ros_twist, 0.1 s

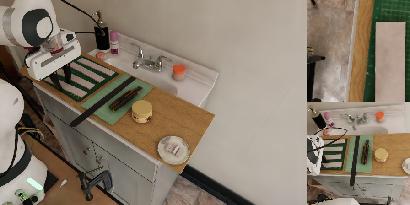R 303 156 30, 0 0 -100, 100 7 0, 32. Camera -36 -420 533, 63 34 -70, 53 -85 7

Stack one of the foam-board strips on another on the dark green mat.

twist: {linear: {x: -0.001, y: 0.000, z: 0.019}, angular: {x: 0.03, y: 0.01, z: 0.00}}
gripper: {position: 0.022}
